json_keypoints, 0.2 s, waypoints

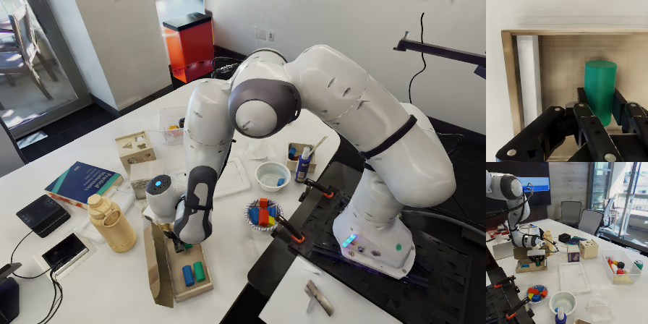R 474 303 25, -2 0 -100, -84 54 2, 29. Camera 34 516 904, 42 -55 -72, -80 -61 0
{"arm": {"points": [476.4, 303.5, 145.1, 494.4, 290.2, 24.7, 453.4, 316.5, 25.6]}}

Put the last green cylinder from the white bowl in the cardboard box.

{"arm": {"points": [477.3, 302.6, 143.0, 485.8, 297.4, 23.0, 468.7, 308.2, 23.0]}}
